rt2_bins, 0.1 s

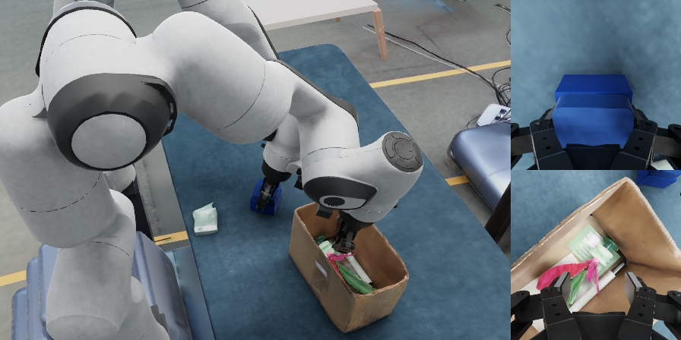R 459 -197 158, -4 27 -96, 53 82 21, 55. L 376 38 34, -19 13 -97, -61 -79 1, 62. Camera 111 -695 965, 21 65 -73, 95 -31 0

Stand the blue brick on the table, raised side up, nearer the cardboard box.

0 128 128 128 128 128 128 91 128 128 128 128 128 128 191
